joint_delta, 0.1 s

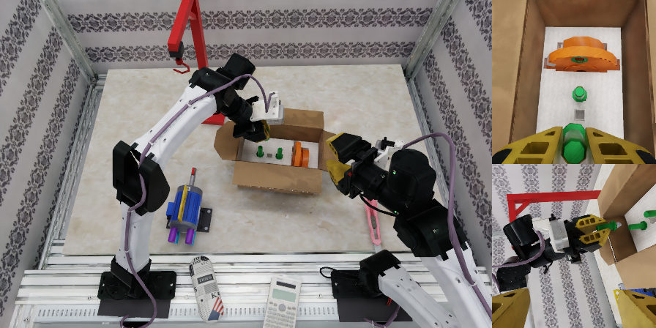R joints 24 35 50 -33 -14 87, 210 -167 323, 75 59 -29, -24 -16 -96, 60. L joints -31 120 120 -68 32 56, 346 -35 206, -3 -60 -80, -99 10 -4, 13. Camera -169 3 956, 49 2 -87, 0 -100 -2

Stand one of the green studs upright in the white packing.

R500500500500500500501 L497519511472500510487
